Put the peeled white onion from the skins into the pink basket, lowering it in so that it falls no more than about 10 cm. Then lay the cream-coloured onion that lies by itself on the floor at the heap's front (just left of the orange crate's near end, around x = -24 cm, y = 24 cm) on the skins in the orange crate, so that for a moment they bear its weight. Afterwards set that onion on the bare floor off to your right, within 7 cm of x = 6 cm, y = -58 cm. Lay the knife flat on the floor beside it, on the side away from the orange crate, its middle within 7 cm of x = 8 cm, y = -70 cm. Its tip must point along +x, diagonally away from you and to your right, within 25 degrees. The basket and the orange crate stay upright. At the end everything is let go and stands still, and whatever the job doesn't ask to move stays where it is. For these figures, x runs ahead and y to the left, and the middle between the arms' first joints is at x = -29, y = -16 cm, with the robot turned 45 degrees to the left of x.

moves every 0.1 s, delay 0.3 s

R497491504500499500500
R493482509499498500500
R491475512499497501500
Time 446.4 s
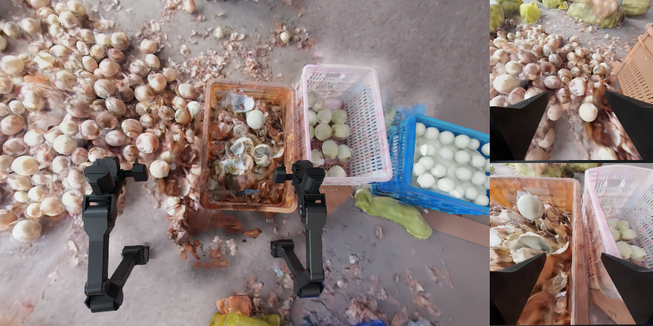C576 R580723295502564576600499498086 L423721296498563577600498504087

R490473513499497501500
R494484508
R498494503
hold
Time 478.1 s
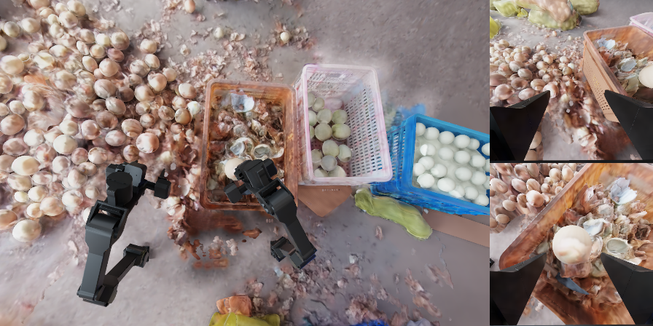C576 R526712282470584545583500555085 L452701286524564573595499470086

R497507504
R498506503
R498506503
R498508503
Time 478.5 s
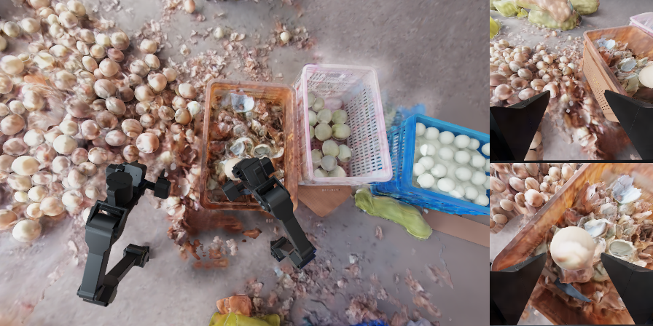C576 R525716284470584545583500555085 L452701286524564573595499470086

R498506503
R498506503
R498505503
R498505502
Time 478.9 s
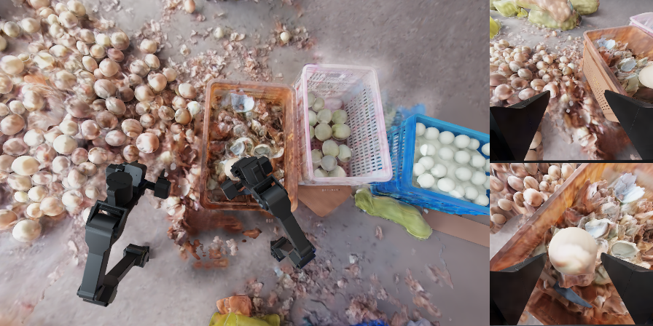C576 R524718285470584545583500555085 L452701286524564573595499470086

R498504502
R499503501
R499504501
R498504501
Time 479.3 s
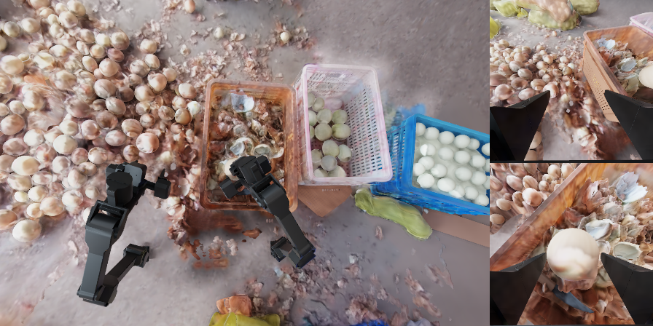C576 R523719286470584545583500555085 L452701286524564573595499470086

R498504503
R499505502
R499506502
R499505502
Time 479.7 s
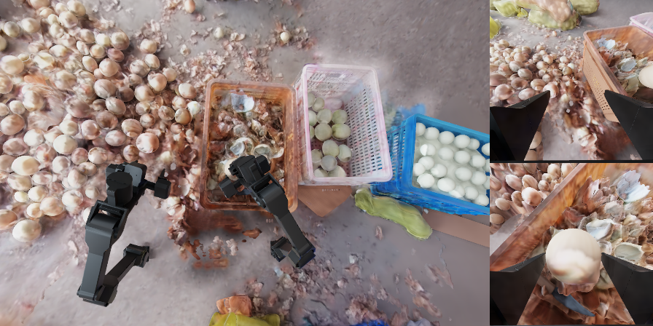C576 R523721287470584545583500555085 L452701286524564573595499470086

R498504502
R498503502
R499503501
R500502500
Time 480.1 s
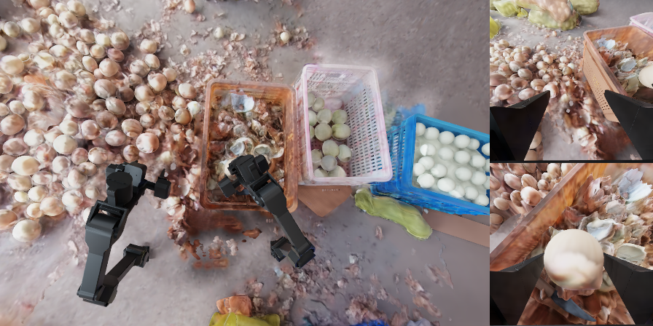C576 R522722287470584545583500555085 L452701286524564573595499470086

hold
hold
hold
R500500500500500500460
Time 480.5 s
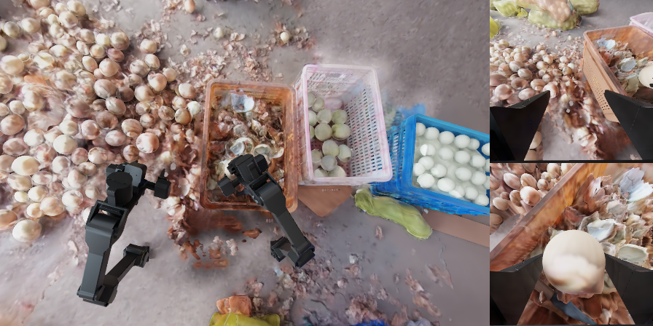C576 R522723288470584545583500555085 L452701286524564573595499470086

R500501500500500500460
R501501501500500500460
R501500500500500500460
R500500500500500500460
R500490501
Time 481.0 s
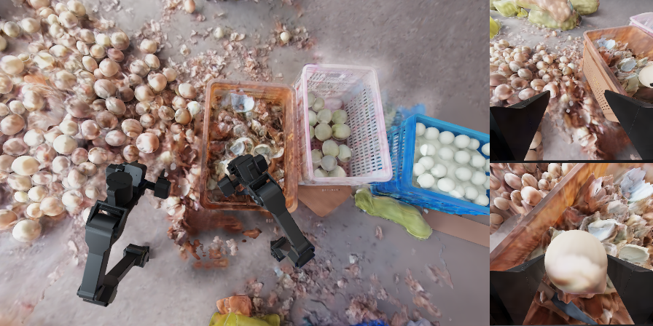C576 R522723288469584545583500556076 L452701286524564573595499470086

R501479501
R506467504503502502490
R511461507505504504490
R514463510507505505490
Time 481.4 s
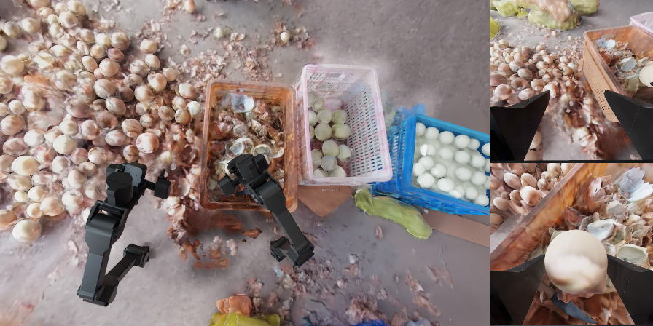C576 R522720288470585545583500555076 L452701286524564573595499470086

R515468511508505506490
R509482506505503504490
R503493501
R499497499
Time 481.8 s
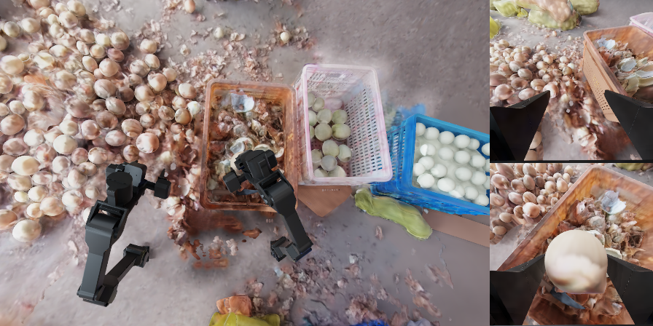C576 R528707292469579553587500550076 L452701286524564573595499470086

R499498499
R499498500
R499498500
hold
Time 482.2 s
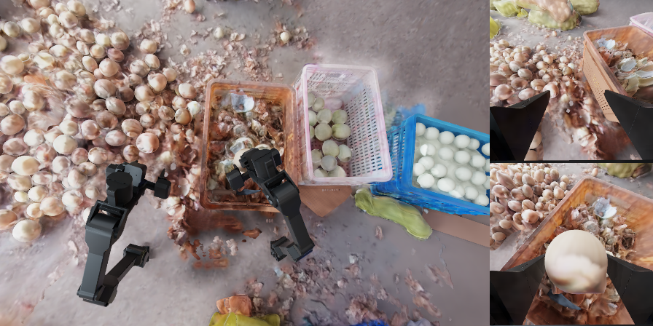C576 R529705292469577555587500549076 L452701286524564573595499470086

hold
R503499500
R513500504500503500490
R528499508500508500490
R541499510500512499490
R553499510499516499490
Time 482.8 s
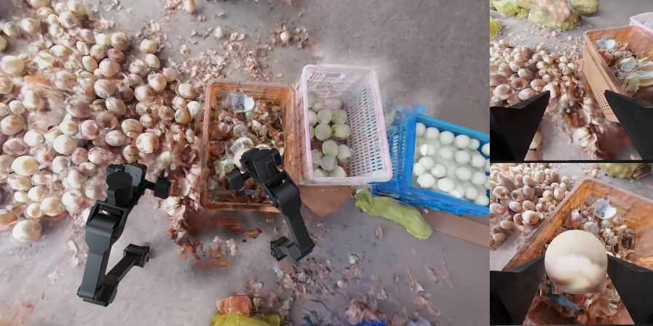C576 R530704293469577555588501548076 L452701286524564573595499470086

R564500508499519499490
R573500504499521500490
R578500497499523500490
R581499490498525500490
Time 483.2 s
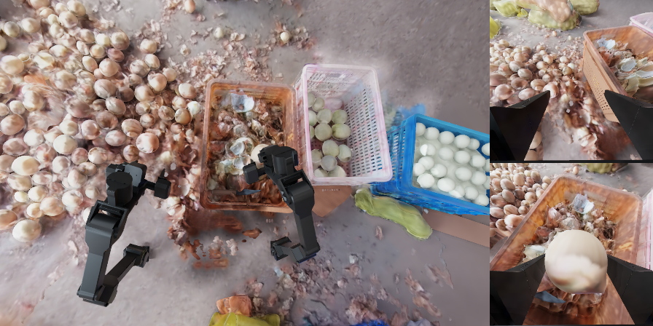C576 R551704296482578560596500528076 L452701286524564573595499470086

R582500481498527500490
R580500473499527500490
R576502465498527500490
R570502459498527500490
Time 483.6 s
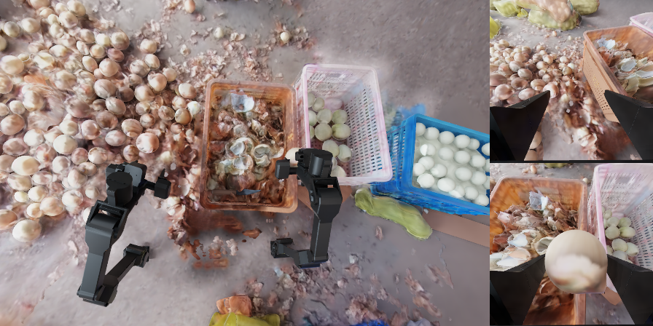C576 R583704291504579561600500494076 L452701286524564573595499470086

R562502454498527500490
R554503451499526501490
R545503450499524501490
R537503452499522500490
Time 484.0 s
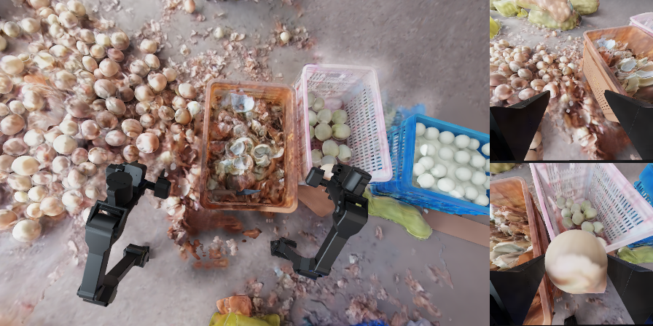C576 R611704275526580554590500456076 L452701286524564573595499470086

R528503456499520501490
R522503461499517501490
R515502468499514501490
R509502477499510500490
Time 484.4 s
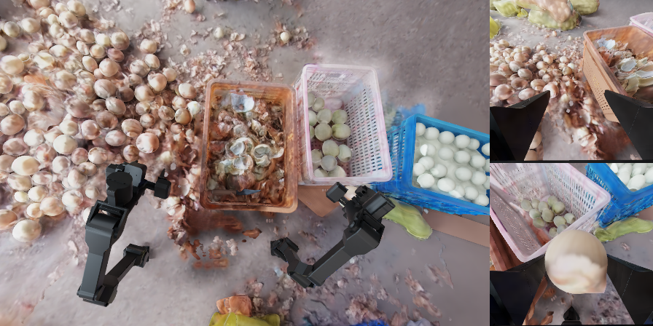C576 R626705255541581542572500430076 L452701286524564573595499470086

R505502486500506500490
R502501495
hold
hold
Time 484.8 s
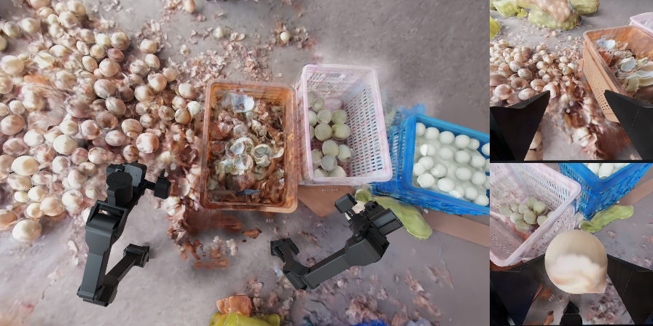C576 R630706245546582535560500420076 L452701286524564573595499470086

hold
hold
R502502499499501501490
R508509496499503502490
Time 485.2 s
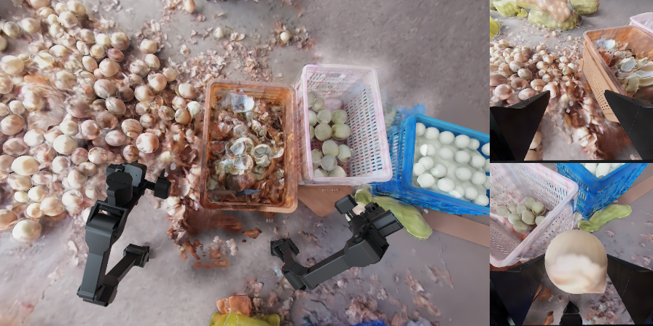C576 R630706245546581535560500420076 L452701286524564573595499470086

R516519493498506503490
R522529488497509504490
R526538483496512506490
R529547476495515507490
R528554469495516509490
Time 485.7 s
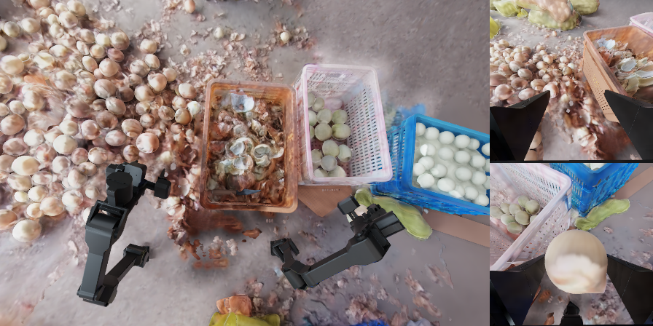C576 R636712242546584529554501416076 L452701286524564573595499470086

R524559462496517509490
R517563458497518510490
R509566455497518510490
R501566453497518511490
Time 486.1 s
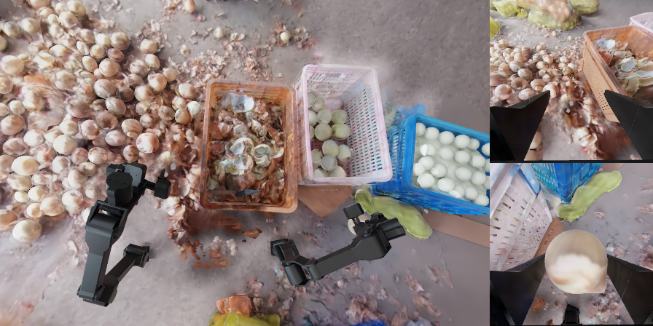C576 R646733230540591514533500406076 L452701286524564573595499470086

R493564454498518511490
R485560457499517510490
R480554463500515509490
R478546470500513508490
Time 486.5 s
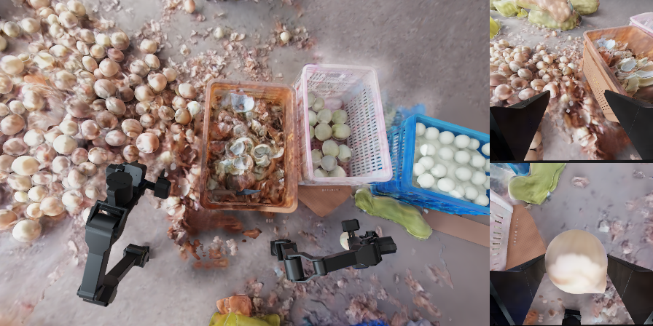C576 R647759211529596502508500400076 L452701286524564573595499470086

R479537477500511506490
R483527484500508504490
R489516491500505503490
R495506497
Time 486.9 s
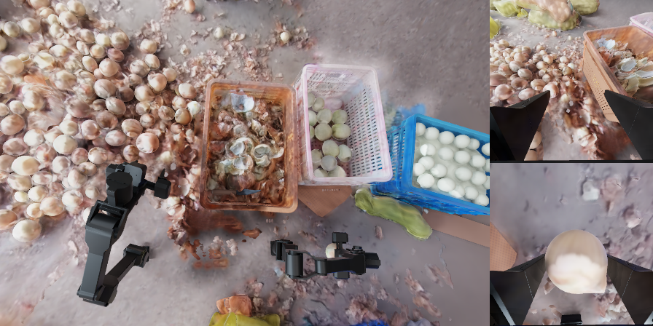C576 R638778199518598498489500401076 L452701286524564573595499470086

R498501500
R500500500
hold
hold
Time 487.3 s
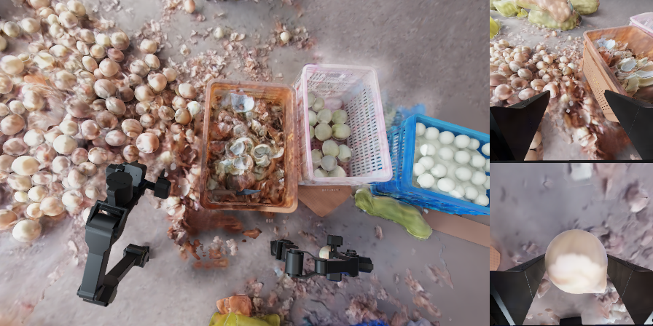C576 R636781197516599498485500401076 L452701286524564573595499470086

hold
R499503500
R499504500
R500505500
R500505500
R500505500
R500505500
R500505500
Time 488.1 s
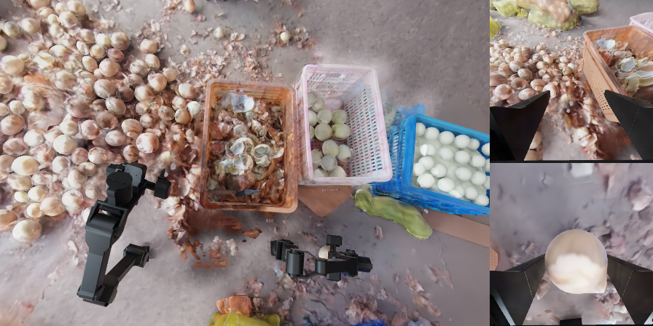C576 R636783197516599498485500401076 L452701286524564573595499470086

R500503500
R500503500
R500504500
R500505500
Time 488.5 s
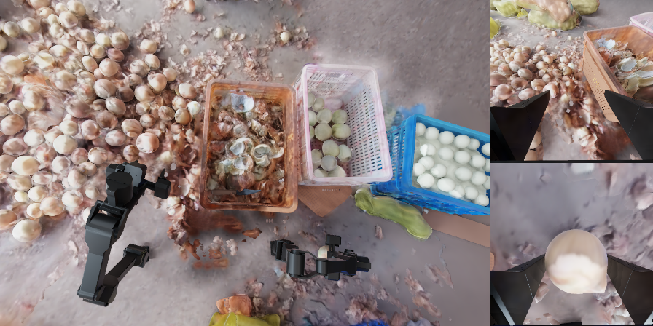C576 R636785197516599498485500401076 L452701286524564573595499470086

R500505500
R500505500
R500500500
R500500500
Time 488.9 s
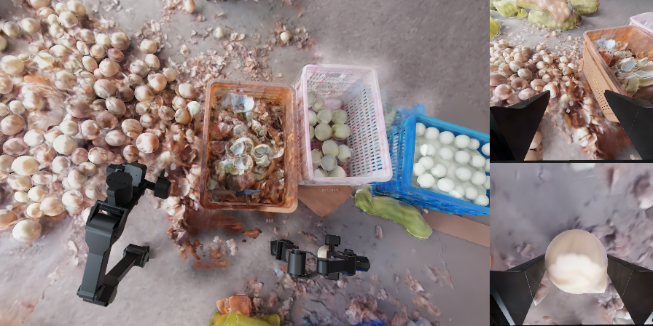C576 R636786197516599498485500401076 L452701286524564573595499470086

R500500500
R499499500
R499498500
hold
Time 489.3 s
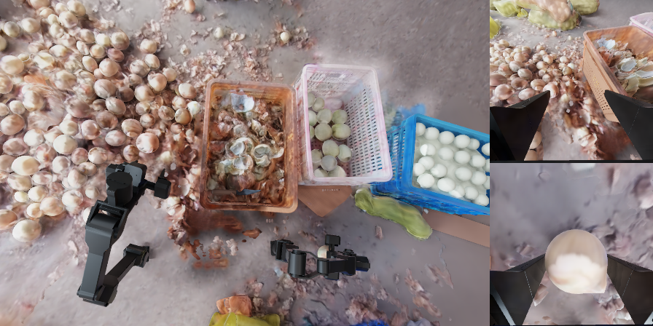C576 R636786197516599498485500401076 L452701286524564573595499470086

hold
hold
hold
R501500500500500499514
R501500500500500499511
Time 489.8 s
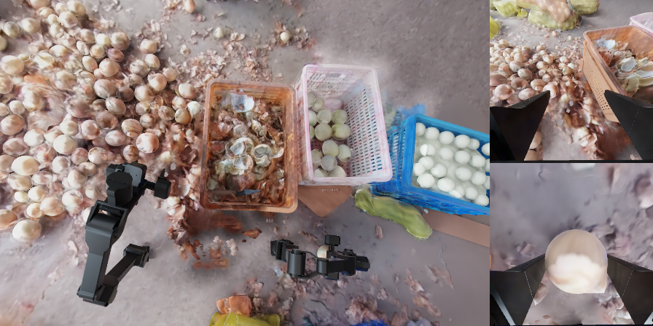C576 R635786197516599498485500401076 L452701286524564573595499470086

R500500500500500500510
hold
R497484500
R494468501
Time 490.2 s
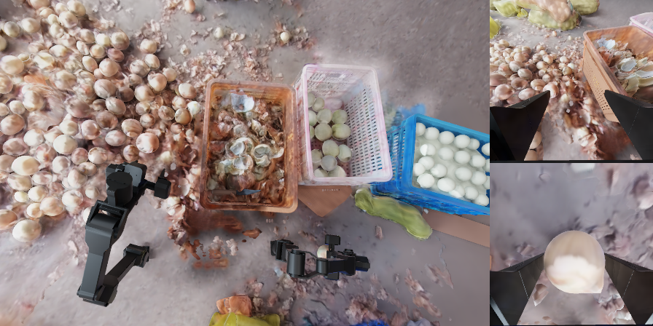C576 R636786197517599497485500401086 L452701286524564573595499470086

R494456508500495499500
R492453515499491499500
R496461523499486497500
R498473528499482496500
